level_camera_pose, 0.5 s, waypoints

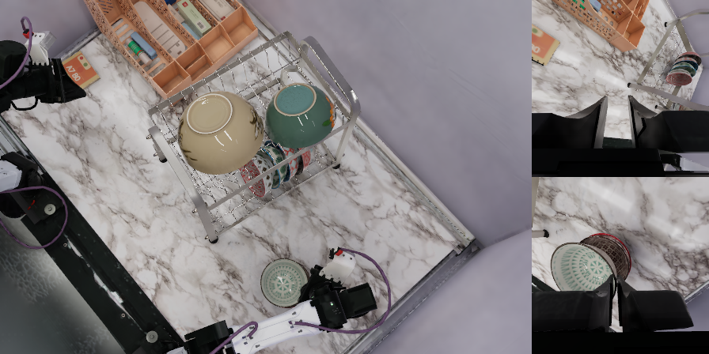R 93 1470 105, -10 86 50, 91 29 -31, 4. L -457 1351 563, 60 65 46, 80 -54 -28, 35. Camera 1592, 0 97 25, 100 0 0
R523867276490586550591529469004 L386838391560565546580446472035

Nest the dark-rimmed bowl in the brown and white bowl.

R524876276492586551592526470000
